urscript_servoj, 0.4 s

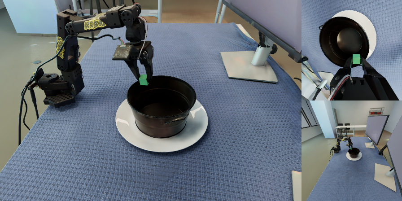R joints 14 16 -26 93 -2, 238 -58 115, 13 -6 -99, -94 31 -14, 18. Camera 263 -489 388, -2 78 -63, 100 2 -2
servoj([0.2380, 0.2802, -0.4496, 1.6172, -0.0432])
rq_move(214)

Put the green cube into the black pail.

servoj([0.2897, 0.6063, -0.6520, 1.5858, 0.0254])
rq_move(255)
